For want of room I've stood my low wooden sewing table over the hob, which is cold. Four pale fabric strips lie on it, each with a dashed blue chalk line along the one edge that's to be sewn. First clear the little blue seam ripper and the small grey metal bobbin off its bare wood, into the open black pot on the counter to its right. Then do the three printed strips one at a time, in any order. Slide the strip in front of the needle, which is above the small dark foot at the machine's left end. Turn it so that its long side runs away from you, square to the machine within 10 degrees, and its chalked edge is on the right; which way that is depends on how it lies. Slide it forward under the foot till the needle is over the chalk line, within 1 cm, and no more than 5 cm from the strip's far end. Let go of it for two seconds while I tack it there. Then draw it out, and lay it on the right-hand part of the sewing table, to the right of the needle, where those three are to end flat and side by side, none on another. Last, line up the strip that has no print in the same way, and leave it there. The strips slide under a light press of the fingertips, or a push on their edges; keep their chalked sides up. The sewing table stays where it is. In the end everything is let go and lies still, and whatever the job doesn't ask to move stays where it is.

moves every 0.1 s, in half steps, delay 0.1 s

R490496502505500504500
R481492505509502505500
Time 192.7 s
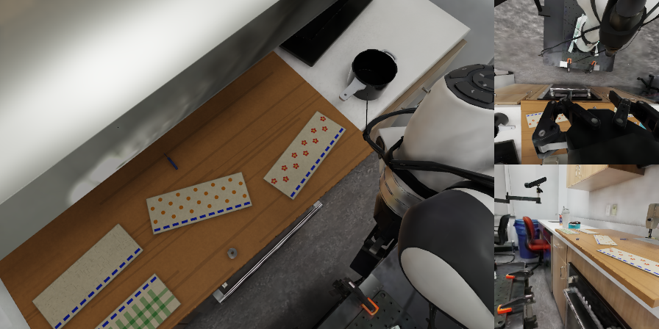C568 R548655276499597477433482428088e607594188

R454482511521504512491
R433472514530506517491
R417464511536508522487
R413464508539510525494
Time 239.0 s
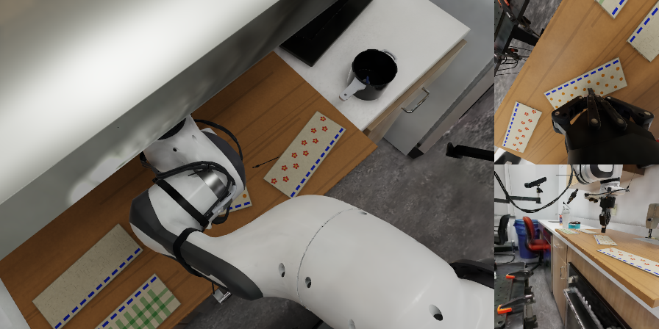C568 R467708313499600497401500516000e548594239

R465508510507504498500
R468504513507504498500
R470504514505504497500
R470504514505506497500
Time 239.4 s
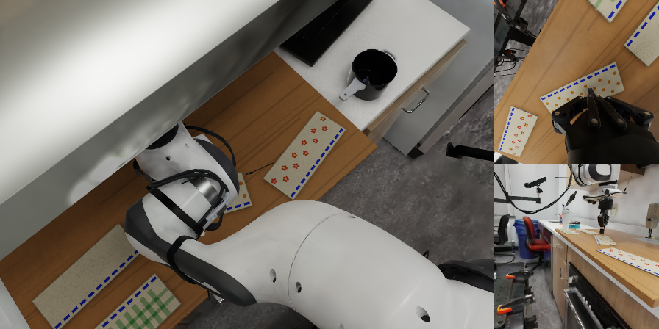C568 R465709311499600497401499516000e546595239

R469504515505506497500
R466504516507506498500
R469502518507504498500
R474500522507504498500
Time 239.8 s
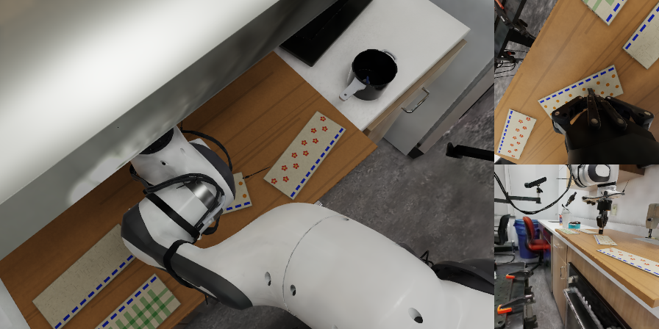C568 R463711309499600497401500517000e546595239

R478498523507504498500
R479496524507506498500
R479496524505506497500
R482498521505504497500
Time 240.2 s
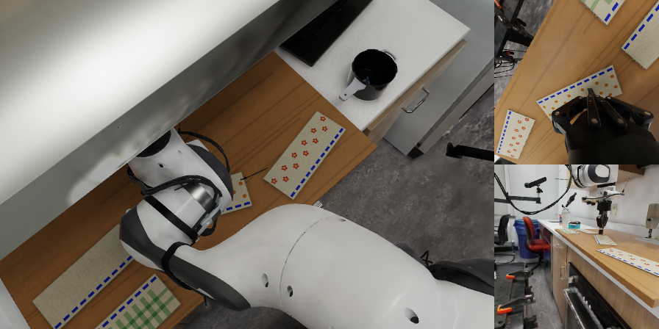C568 R462711310499600498402500517000e545596239

R487500515
R495502509
R502500504
R506498502
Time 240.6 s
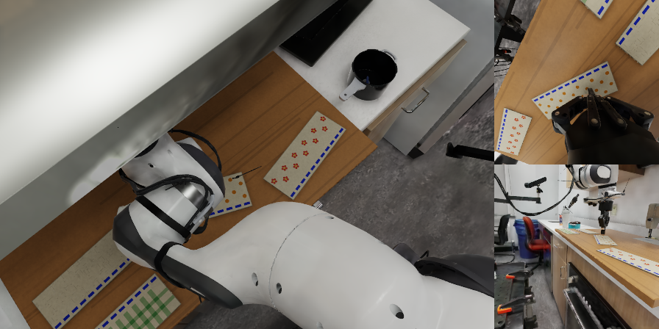C568 R459711312500600501402500519000e543597240

R507496498
R507496495
R504496495
R502498494
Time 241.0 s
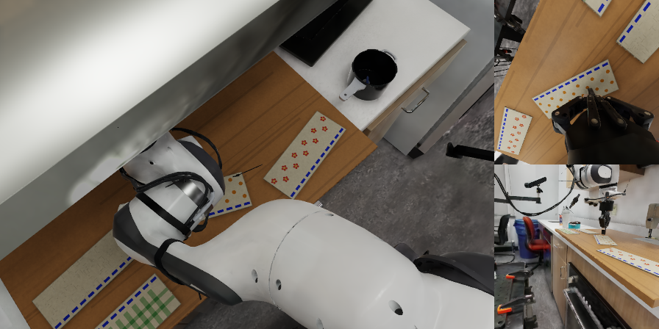C568 R460711313501600500402501519000e543597240

R503496497
R503496497
R503496497
R503496497
R503496497
R503498497
hold
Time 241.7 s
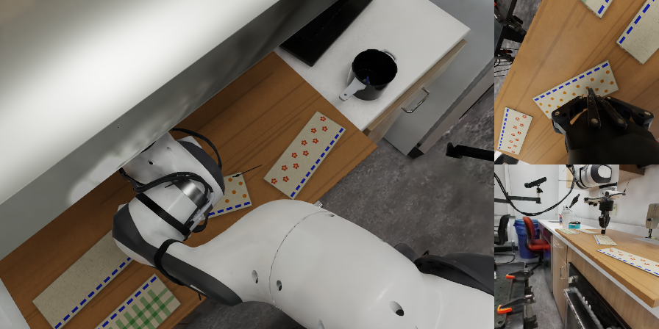C568 R460711312501600500402501519000e543597240

hold
hold
R504502498
hold
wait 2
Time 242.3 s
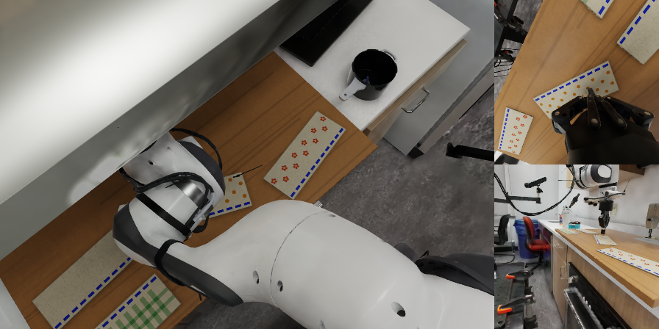C568 R460711312501600500402501519000e543597240

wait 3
R499510502
R499524502
R497540503
R495554503
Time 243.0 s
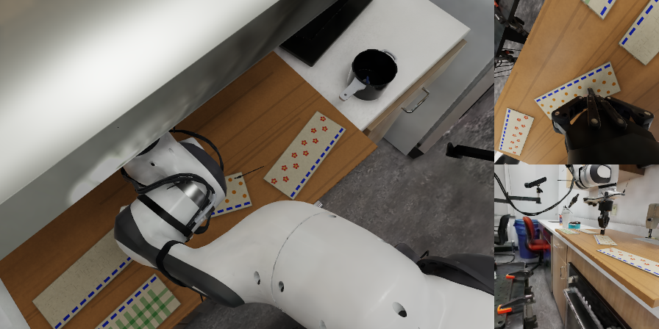C568 R461711311501600499402501519000e543597240

R492560506500500500500
R489560507
R487546510
R487546510
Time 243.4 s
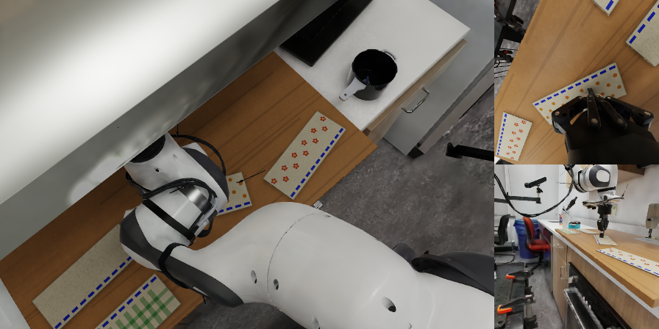C568 R462715311502600499402502519000e542597240

R487546510
R487544510
R487544510499496502500
R487544510499492502500
R486544514499482502500
R486544517499474502500
R486544520499464502500
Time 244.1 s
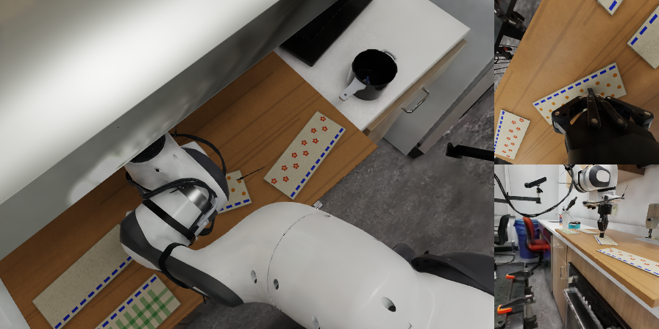C568 R462715311501600500401501515000e542597240

R486544522497456500500
R487542525498452499500
R486542530498448499500
R487542531498446499500
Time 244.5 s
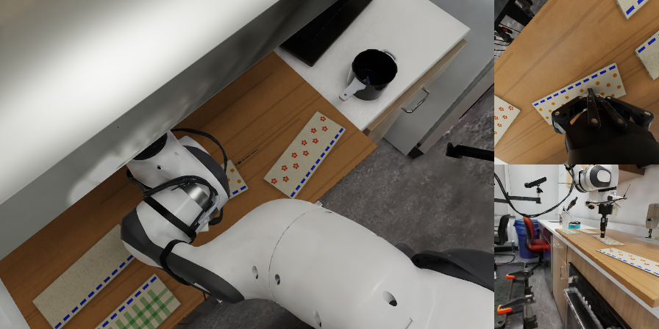C568 R461715312501600499400501492000e543598242

R487544534498446499500
R487544534498446499500
R489544535498446499500
R489544535498446499500
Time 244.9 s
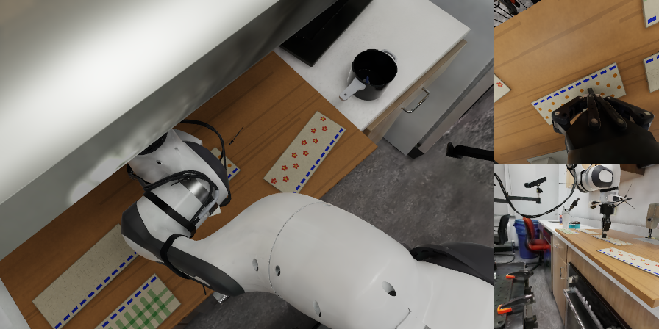C568 R461715314500600500407500464000e543598243

R488544537498446499500
R489544538497446497500
R491544539498446496500
R491544539498446496500
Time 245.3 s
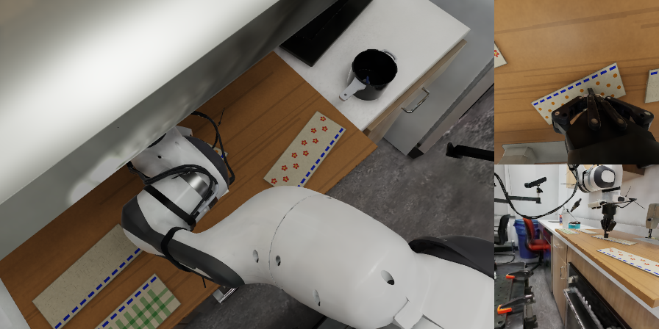C568 R460715317500600500418500443000e543599245

R492542538497444497500
R492542538497444497500
R495542537497446497500
R495542537497446497500
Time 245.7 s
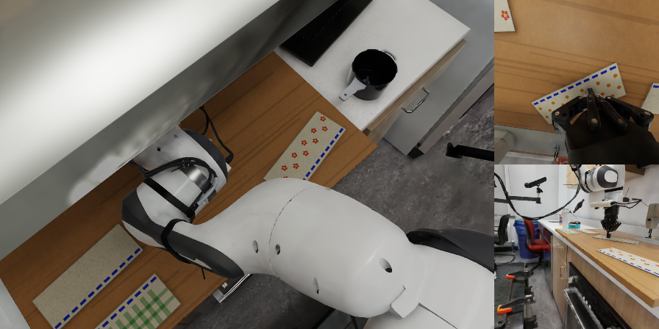C568 R460715320500600500438500422000e542601247

R493544536497446497500
R493544536497446497500
R493546536497446497500
R493546536495446496500
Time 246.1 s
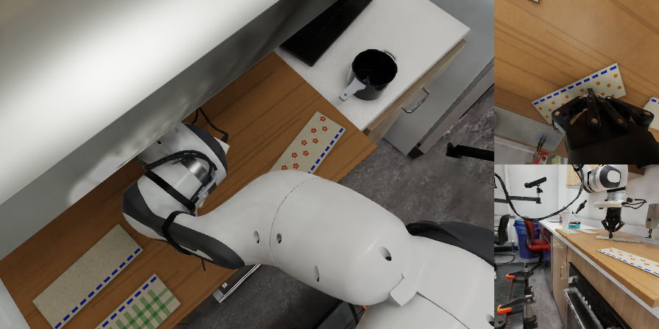C568 R459715323499600501465500406000e542602250

R494546535495446496500
R494546535497446497500
R493546533497446497500
R494548532497446497500
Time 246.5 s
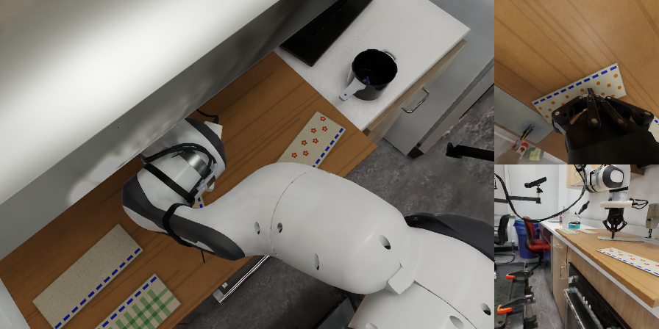C568 R459715326500600501492501400000e542603252

R494546532497446497500
R494546529497452497500
R494546529497458497500
R495544525494468498500
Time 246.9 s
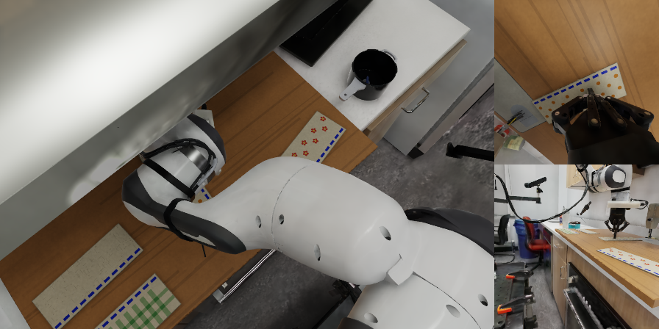C568 R459715328500600501516501401000e543604254

R496544523494478498500
R496544520496486499500
R497544519497494497500
R497544516
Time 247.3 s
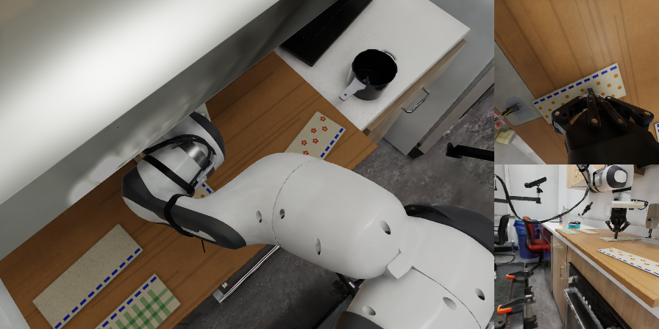C568 R459715329500600501530501405000e543605255

R497544516
R500500500500500500500
hold
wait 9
R500518500498500499500
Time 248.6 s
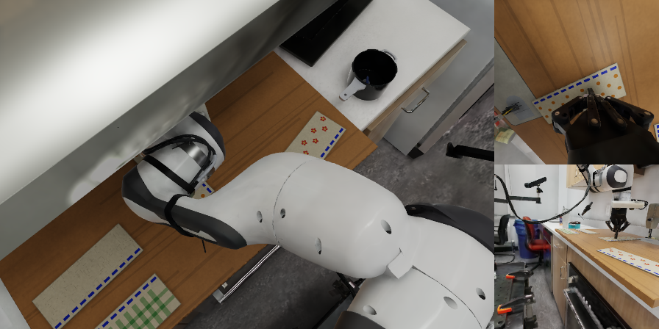C568 R459715329500600501531501405000e543605255

R500532500496500499500
R500532500
R500532500
R495532506
R490532512496502499500
R478532529496504499500
R467532543496506499500
R457532558496510499500
R447532566497510500500
R445532569498512499500
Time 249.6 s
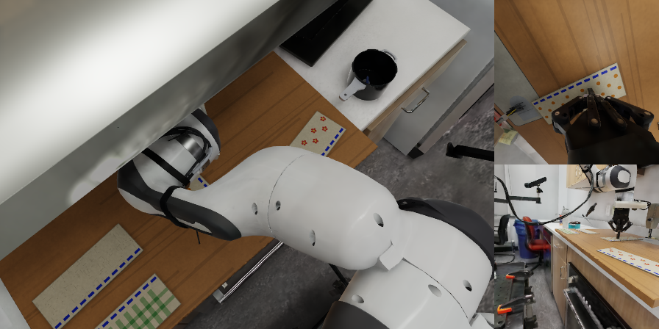C568 R456715333501600500529500404000e541608258

R444532570498512499500
R451532561498510499500
R458534551500508497500
R468532535501506498500
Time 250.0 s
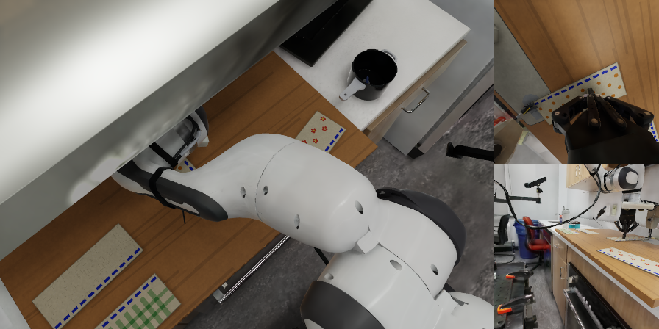C568 R451715340500600499526499403000e537615263

R475530523
R481526516
R484524510
R485520508
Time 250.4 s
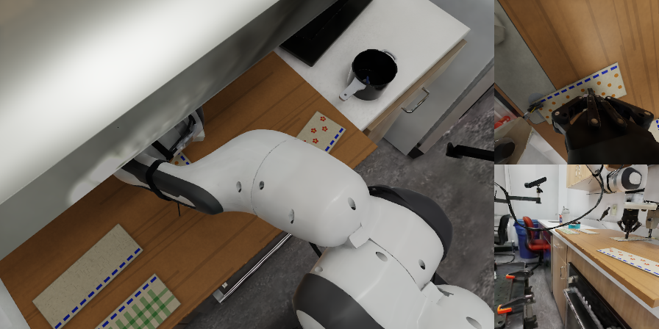C568 R449715343499600499525499403000e536618265

R486516507
R486500507
R488484508
R488476508
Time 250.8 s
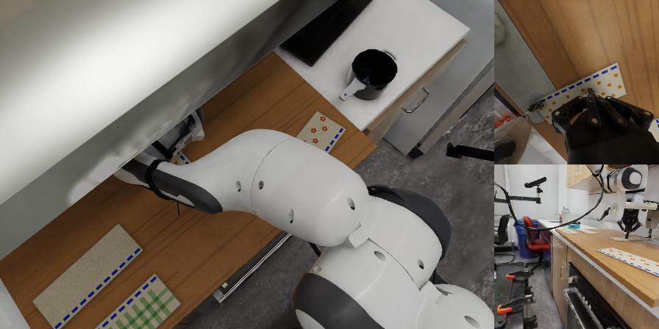C568 R449715343499600498525499403000e535619265

R488474505
R489484504
R492494501
R493500499
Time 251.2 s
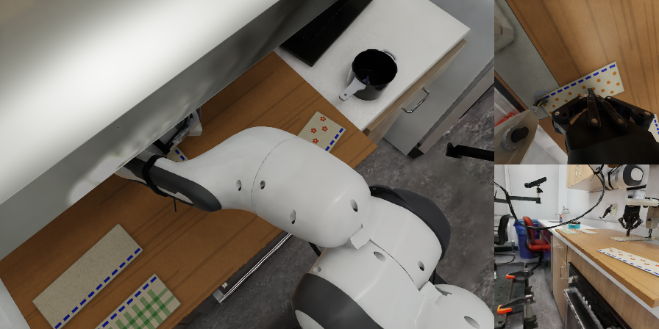C568 R449711344500600499525499403000e535619265

R493502499
R493502499
R493502499
R494502500
R493504502
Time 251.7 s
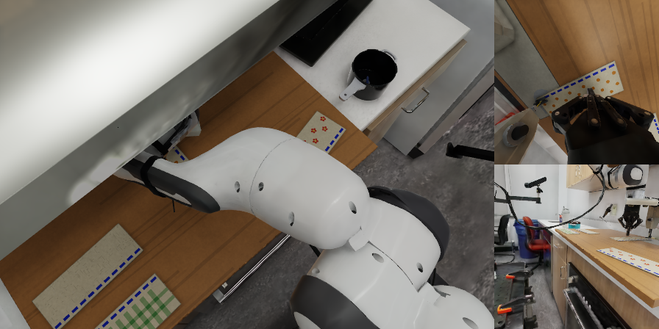C568 R448711344500600499524499403000e535619265

R495504503
R496504505
R497504503
R497504500
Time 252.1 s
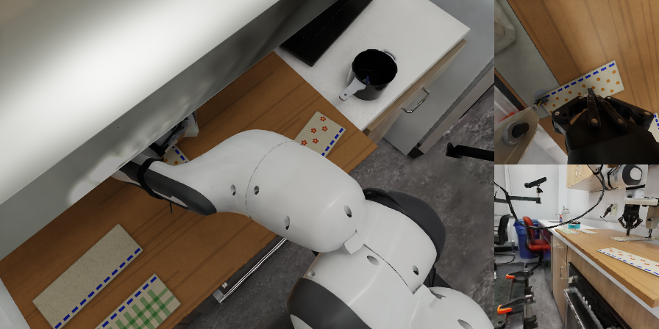C568 R448711344501600500524500403000e534619264

hold
hold
hold
hold
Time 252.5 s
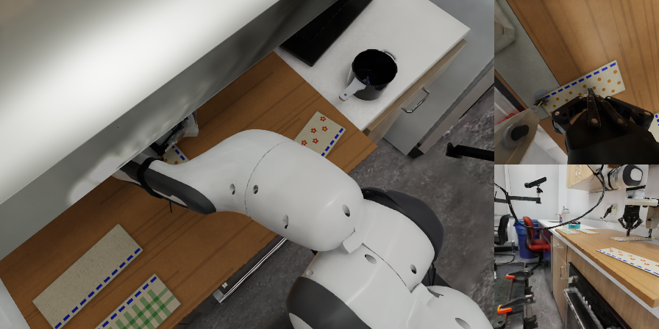C568 R448711344501600500523499403000e534620264

hold
hold
hold
hold
hold
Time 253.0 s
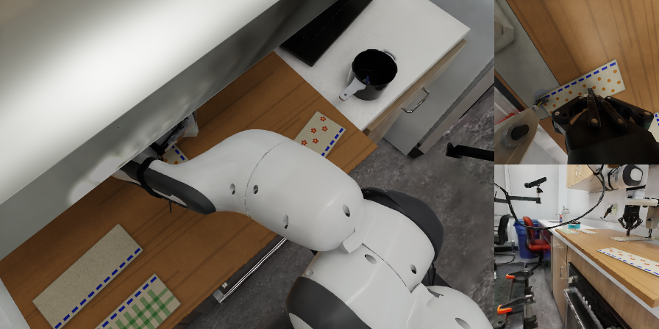C568 R448711344501600499523499403000e534620264

hold
hold
hold
hold
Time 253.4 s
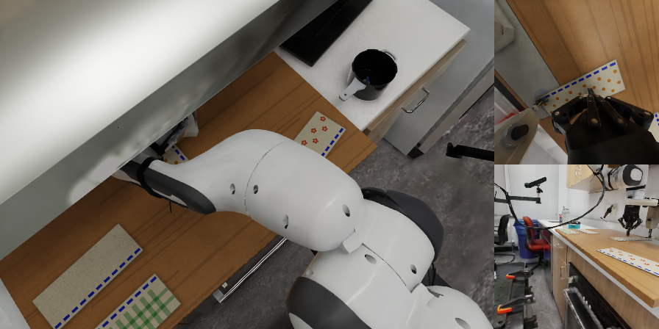C568 R448711344501600499523499403000e534620264

hold
hold
hold
hold
